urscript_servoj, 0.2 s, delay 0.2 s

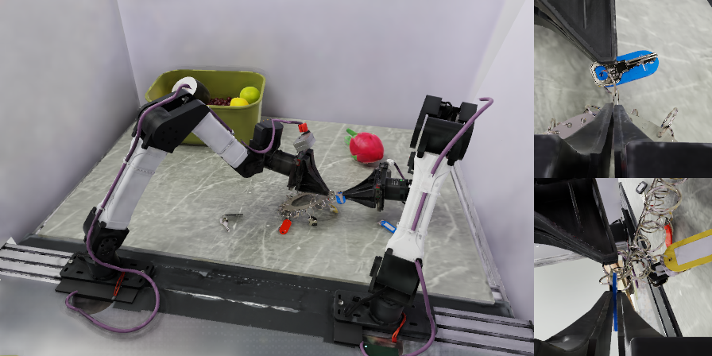R joints -17 124 66 -68 -78 -32, 285 -223 86, 16 97 -17, -11 -15 -98, 4. L joints -44 130 74 43 59 7, 284 -163 92, -23 -97 -11, -97 22 7, 2. Camera -452 -143 705, 77 14 -62, 17 -98 0
servoj([-0.2982, 2.1635, 1.1553, -1.1916, -1.3606, -0.5562]) # right
rq_move(245) # right
servoj([-0.7626, 2.2699, 1.2911, 0.7465, 1.0249, 0.1280]) # left
rq_move(249) # left

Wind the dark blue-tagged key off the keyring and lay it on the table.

servoj([-0.2950, 2.1553, 1.0718, -0.9317, -1.3625, -0.4222]) # right
rq_move(255) # right
servoj([-0.7319, 2.3527, 1.2525, 1.1240, 1.0210, -0.0483]) # left
rq_move(255) # left
